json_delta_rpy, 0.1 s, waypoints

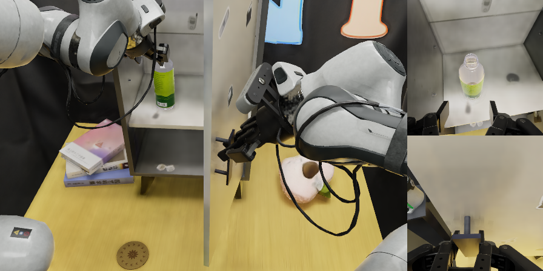R 264 -65 528, 18 65 -74, 96 -28 0, 31. L 576 152 540, 62 -10 -78, -15 -99 1, 60. Camera -333 -71 1080, 75 7 -65, 9 -100 0

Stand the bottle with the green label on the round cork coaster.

{"right": {"position": {"x": 2.0, "y": 0.2, "z": 2.0}, "rotation": {"roll": 0.2, "pitch": -0.5, "yaw": -0.4}, "grip": 0.00}, "left": {"position": {"x": 18.6, "y": -1.3, "z": 3.5}, "rotation": {"roll": 0.5, "pitch": -0.2, "yaw": 0.9}}}
